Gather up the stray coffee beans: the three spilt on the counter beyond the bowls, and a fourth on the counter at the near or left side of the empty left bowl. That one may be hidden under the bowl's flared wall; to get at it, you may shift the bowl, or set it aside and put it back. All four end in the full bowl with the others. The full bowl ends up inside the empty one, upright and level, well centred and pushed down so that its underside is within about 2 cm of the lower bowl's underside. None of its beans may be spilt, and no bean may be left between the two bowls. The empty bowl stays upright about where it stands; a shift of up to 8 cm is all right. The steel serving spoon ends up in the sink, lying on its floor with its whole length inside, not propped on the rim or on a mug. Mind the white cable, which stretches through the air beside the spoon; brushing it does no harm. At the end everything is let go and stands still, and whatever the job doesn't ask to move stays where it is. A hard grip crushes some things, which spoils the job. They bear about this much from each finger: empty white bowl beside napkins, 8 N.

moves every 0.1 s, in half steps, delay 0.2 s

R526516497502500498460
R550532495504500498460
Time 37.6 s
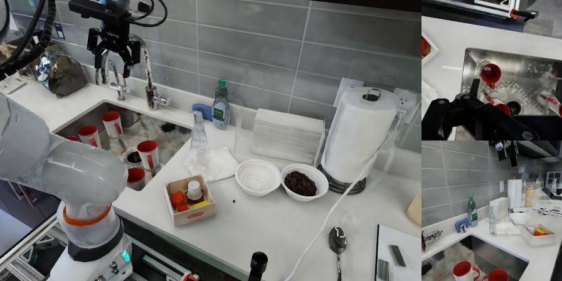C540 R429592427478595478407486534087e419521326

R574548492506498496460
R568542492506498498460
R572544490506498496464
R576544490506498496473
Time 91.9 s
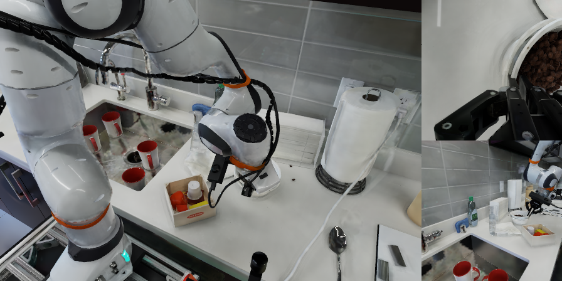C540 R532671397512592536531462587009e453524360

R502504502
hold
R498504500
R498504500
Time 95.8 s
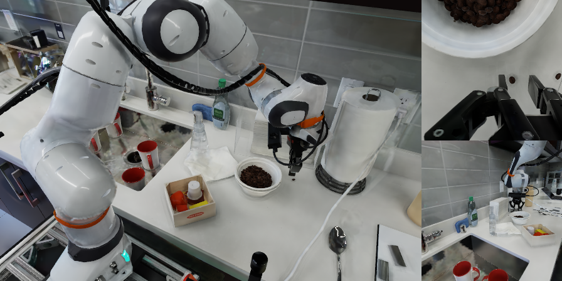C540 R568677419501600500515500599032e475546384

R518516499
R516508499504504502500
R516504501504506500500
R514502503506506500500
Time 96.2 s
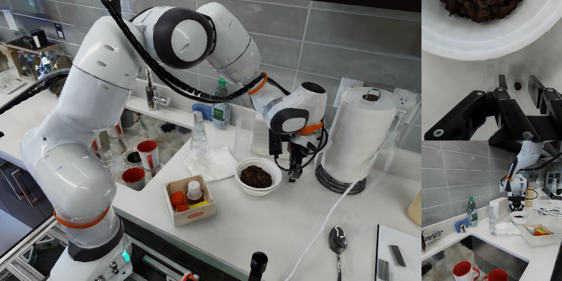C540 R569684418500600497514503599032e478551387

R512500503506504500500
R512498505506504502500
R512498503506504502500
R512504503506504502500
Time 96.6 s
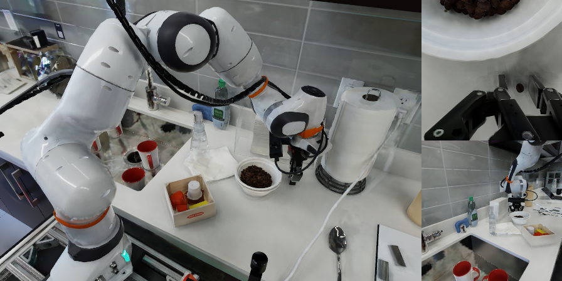C540 R570687418500600497515503599032e479553388

R510502501506504502500
R510502501504504502500
R508502502
R508502500
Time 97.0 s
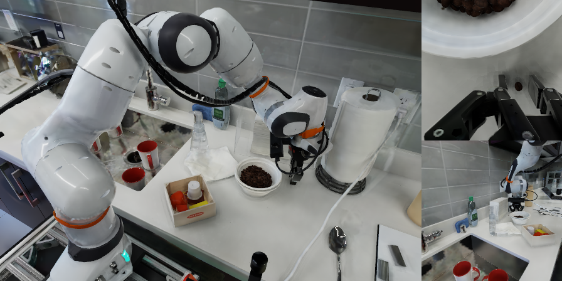C540 R571687419500600498515502599032e479553388

R508502500
R508502500
R506502500
R504502500
R504502498
hold
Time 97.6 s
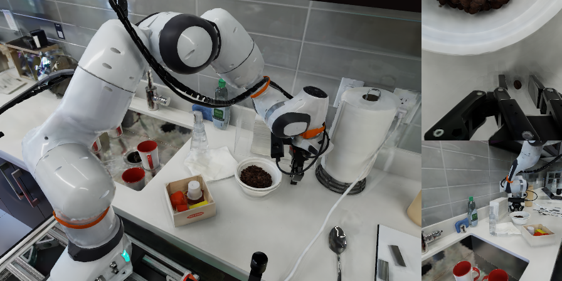C540 R571687419500600499516501599032e480553388

R502502498502502502468
R502502498502502502468
R502502498502500502470
R500504492500500502480
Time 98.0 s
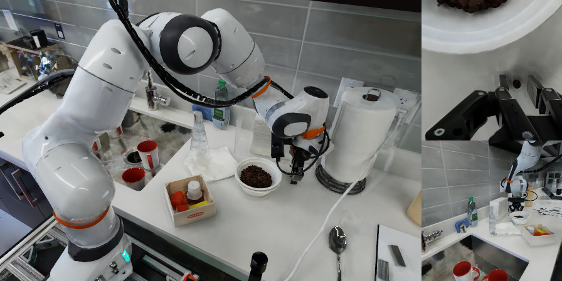C540 R572687420500600499516500599020e480553387

R498504496500500502489
R498504498500500502492
R498504498500500502492
R498504498500500502492
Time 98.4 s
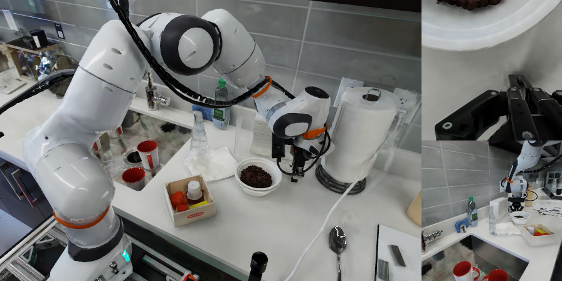C540 R572687419500600500517500599008e480553387

R498504498
R498504498
R498504498
R498504498
R498504498
R498504498
R498504498
R498504498
R498504498
R498504498
R498504498
R498504498
R488460497500496502492
R480418497502492502492
R472376497504482504492
R462338496506470506492
R460358492506476506492
R442384463504474502492
R428416436504472500492
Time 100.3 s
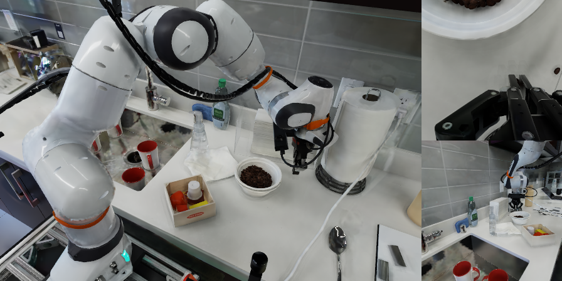C540 R572676421500600502509498600008e478549384

R426442428502474500492
R420452420502472498492
R416458418502470494492
R416462422504472492492
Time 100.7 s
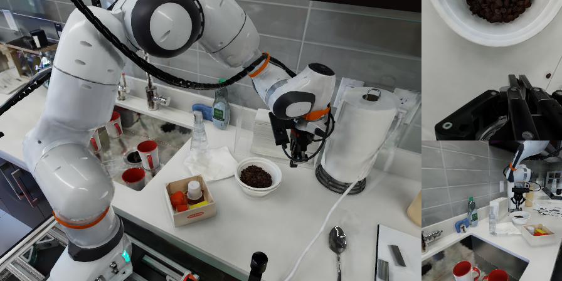C540 R566667415499600504497496600008e471539377

R401470443506470494492
R394476466508470494492
R395480482508472496492
R415478490506478496492
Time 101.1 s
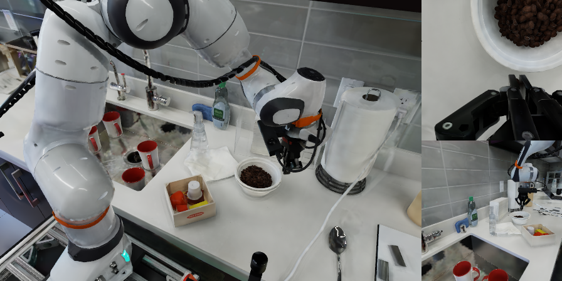C540 R558666408500600504485496599008e466534372

R432488498506480496492
R446494501504482496492
R452500501504484496492
R458502502504486498492
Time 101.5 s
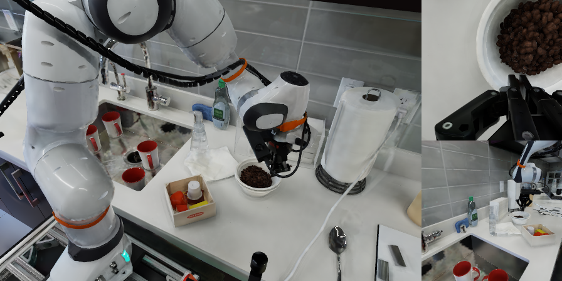C540 R548668407501600506475494597008e462530369

R462498502504488498492
R468496502504488498492
R470496502504490498492
R472496501504490498492
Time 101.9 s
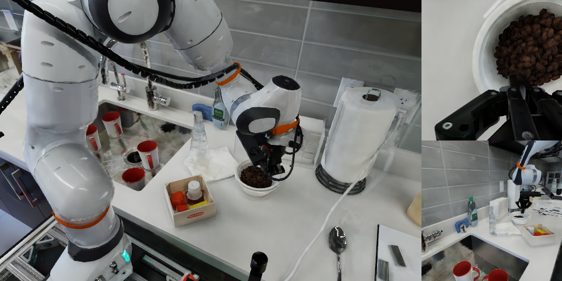C540 R545671408501600506470494595008e462530369

R472498503504490498492
R476496501504492498492
R480492501504494498492
R484490499
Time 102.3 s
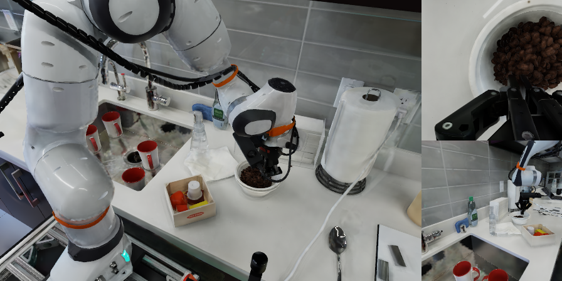C540 R543672408501600507466494594008e462530370

R486488499
R486486499
R486486499
R488484499
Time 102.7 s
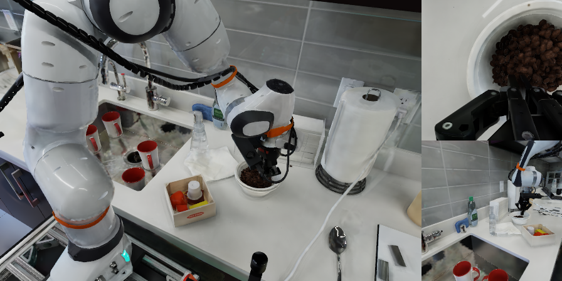C540 R542673408502600507466494594008e461530370

R490484501
R492488500
R496494500
hold
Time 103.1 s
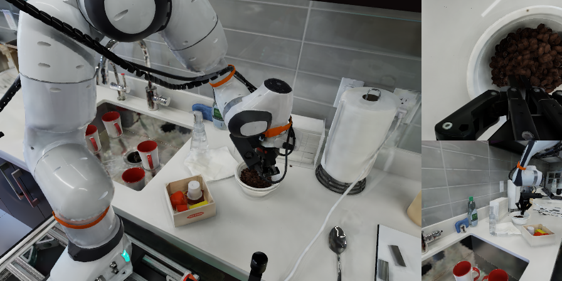C540 R541671408502600508465493593008e460529369

hold
R502504500
R504504500
R504504500
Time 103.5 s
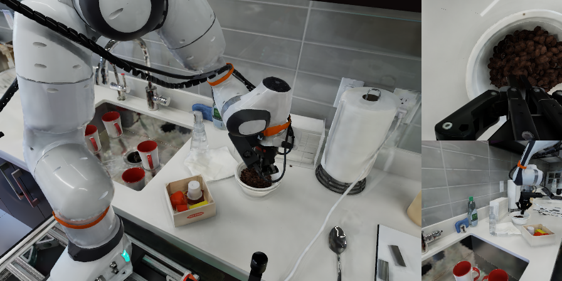C540 R540670408502600509464493593008e459528368

R504504500
R504504500
R504504500
R504504500
R504504500
R504504500
R504502500
R504502502
R504500502
R504500502
hold
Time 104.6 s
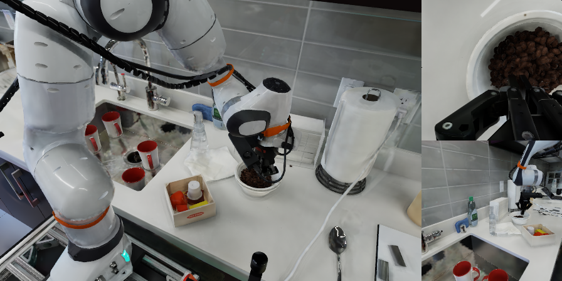C540 R540671408502600508465493593008e460528368

hold
hold
hold
hold
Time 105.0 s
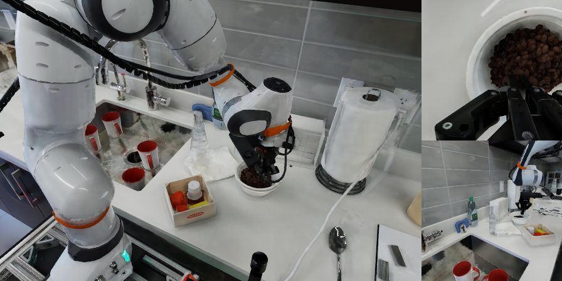C540 R541671408502600508465493593008e460529368

R498498500500500502520
R498498500500500502520
R498500500500500502519
R498500498500500502511
hold
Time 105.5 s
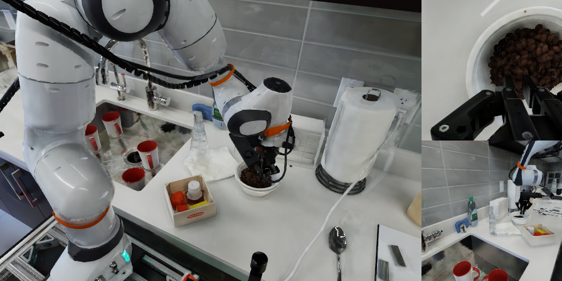C540 R541671408502600508465493593021e460529368

hold
hold
hold
hold
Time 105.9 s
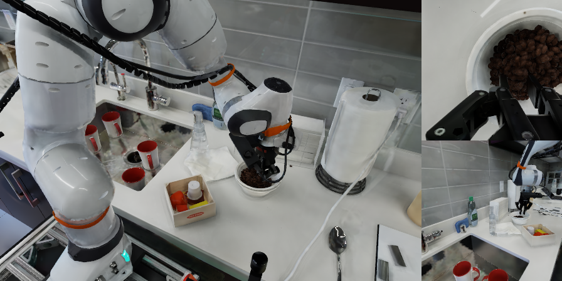C540 R541671408502600508465493593028e460529368

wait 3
R523474511506488492500
R543448524509474485500
R571448512511466479500
R584458500513462477500
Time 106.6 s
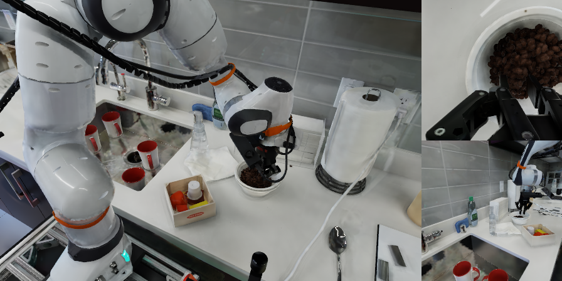C540 R542670409502600509462492592028e460529368

R575474488511468479500
R576490502509464477500
R577504524509460476500
R565514561509460476500
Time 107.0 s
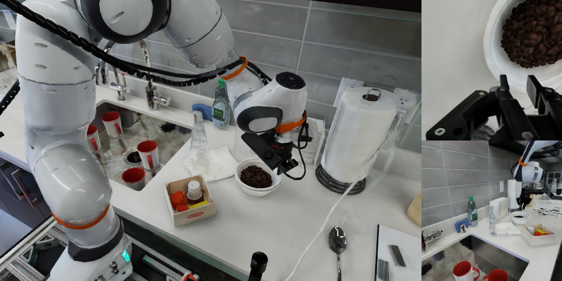C540 R554663408510598517443492582028e462529367

R553520583509462476500
R541522586509468477500
R537526590509470479500
R537528588509470479500
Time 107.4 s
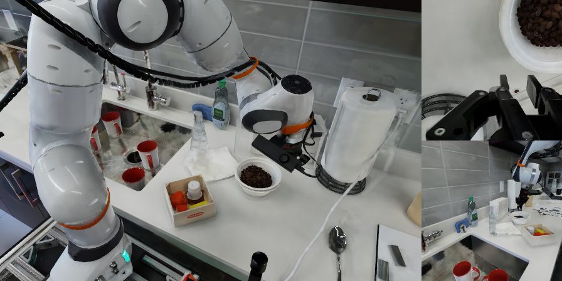C540 R561665417516596524427495569028e467532368

R536526574507474482500
R539544562503484486500
R543558550501492490500
R542564542502498494500
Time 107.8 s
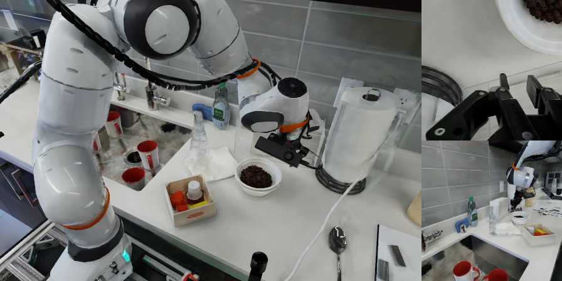C540 R564668427518594529419498558028e472537371

R540564536
R538556532502502494500
R534544528502502494500
R527534525504502494500
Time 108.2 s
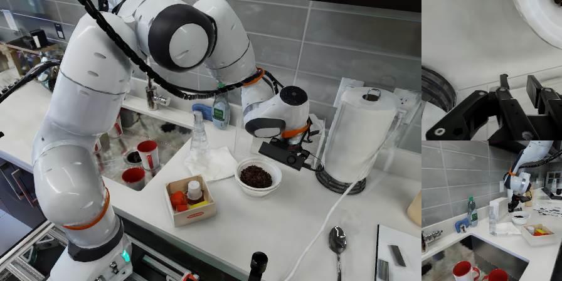C540 R568677432518594529417498556028e478543375

R523524523504502494500
R519518521504500494500
R517514517
R517512515
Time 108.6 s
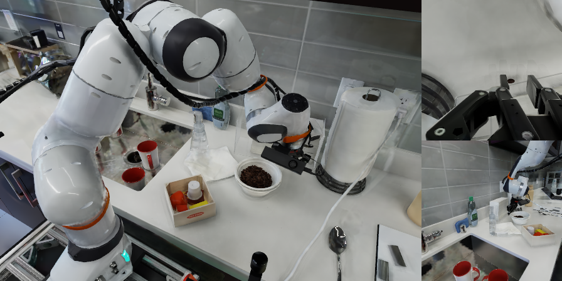C540 R571683435519594530417499556028e482549378

R515510515
R515510515
R515512515
R513508513
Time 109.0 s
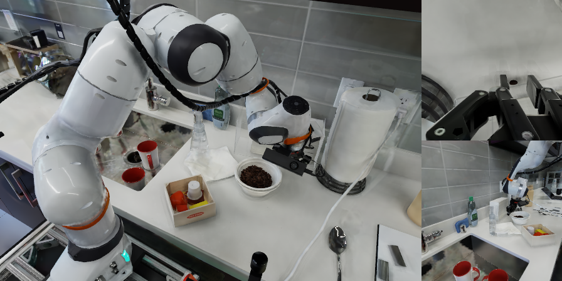C540 R572685436519594530417499556028e484550378

R511504511
R509502510
R506502508
R504502506
